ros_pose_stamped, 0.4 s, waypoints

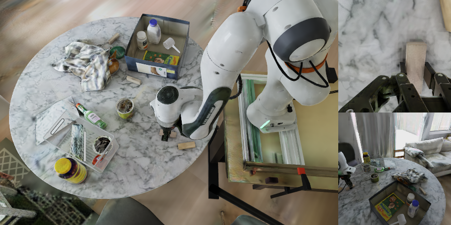R 424 117 15, 0 0 -100, 15 99 0, 30. Camera 395 498 992, 3 -45 -89, -100 -7 0
pose: {position: {x: 0.4239, y: 0.1171, z: 0.0147}, orientation: {x: -0.073, y: -0.997, z: 0.002, w: 0.001}}
gripper: {position: 0.0300}

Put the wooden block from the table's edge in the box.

pose: {position: {x: 0.4231, y: 0.1171, z: 0.0370}, orientation: {x: -0.073, y: -0.997, z: 0.001, w: 0.000}}
gripper: {position: 0.0000}
